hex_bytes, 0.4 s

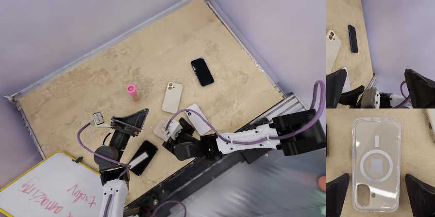R 48 812 37, -59 71 38, 57 4 82, 89. L -76 630 110, 35 6 93, 22 -97 -2, 90. Camera 837, 0 98 20, 100 0 0

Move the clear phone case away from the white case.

8097E57FF7FB81281107D83970385F98A8B0B0A000
